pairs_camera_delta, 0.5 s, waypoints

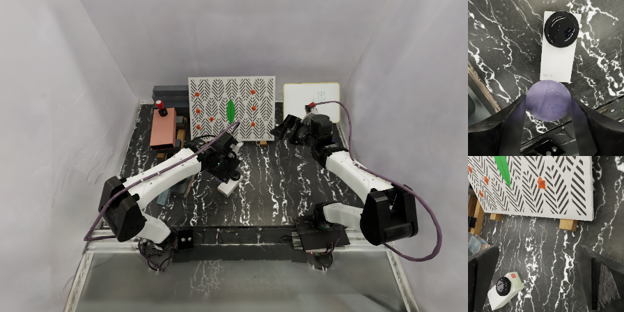R 201 -99 844, -46 -48 75, 81 12 58, 90. L -47 76 794, 22 21 95, 83 47 -29, 50. Camera 852, -2 -52 -86

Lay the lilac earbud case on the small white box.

R: position x=+0 y=+0 z=+0 | L: position x=+16 y=+28 z=+38 rotation rx=+2.4 ry=+1.6 rz=-1.4 grip=-41
